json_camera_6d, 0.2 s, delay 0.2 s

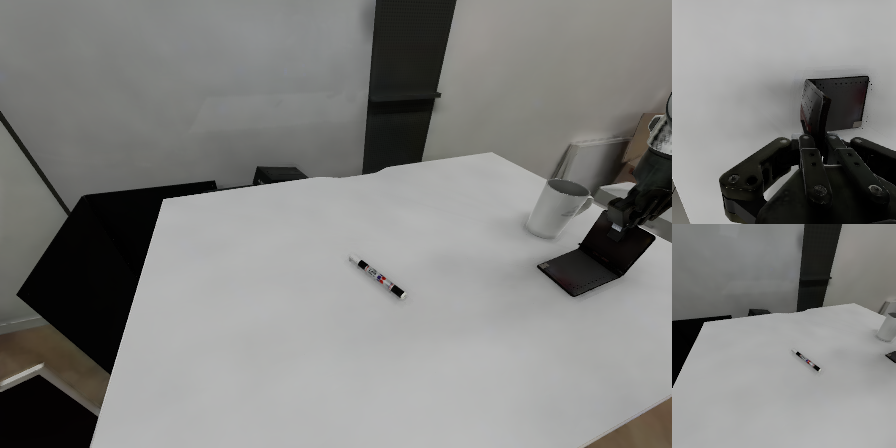R 542 18 517, 6 78 62, -97 20 -15, 10. Camera 427, 2 -79 -61
{"arm": {"position": [0.542, 0.018, 0.517], "rotation": [0.243, 0.590, -0.770, -0.968, 0.199, -0.153], "gripper": 0.010}}

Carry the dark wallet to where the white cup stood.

{"arm": {"position": [0.542, 0.022, 0.514], "rotation": [0.246, 0.588, -0.771, -0.967, 0.207, -0.150], "gripper": 0.000}}
